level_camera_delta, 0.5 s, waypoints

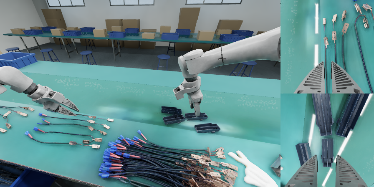R 332 496 499, 35 94 2, -8 0 100, 58. L -398 499 490, 37 89 28, -22 37 -90, 21. Base. Camera 564, 0 59 81, 100 1 0

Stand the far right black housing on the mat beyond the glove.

R504514504500500500501 L500500500499500500501 B499500500
